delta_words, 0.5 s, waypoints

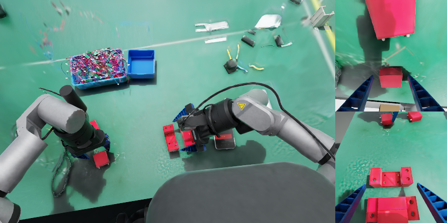R 42 815 169, -67 72 -16, -23 0 97, 101. L -245 843 106, 10 97 -23, 92 0 39, 66. Camera 873, 0 95 30, 100 0 0

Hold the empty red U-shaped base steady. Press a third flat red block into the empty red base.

R left 20 down 19 near 5 ccw 1 tipleft 1 open 1 L right 1 down 12 near 3 tipaway 0 close 2
